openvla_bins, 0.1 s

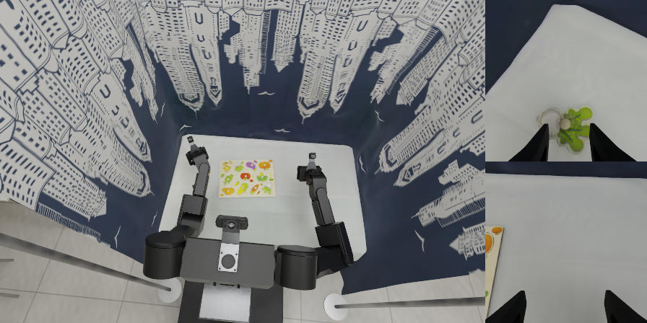R 305 37 1313, -10 -27 96, 99 0 10, 59. L -252 -41 1415, -29 -16 94, 90 -39 20, 31. Camera 1294, 1 -49 -87

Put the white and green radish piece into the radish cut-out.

128 131 130 128 128 128 153 124 128 132 127 125 124 82
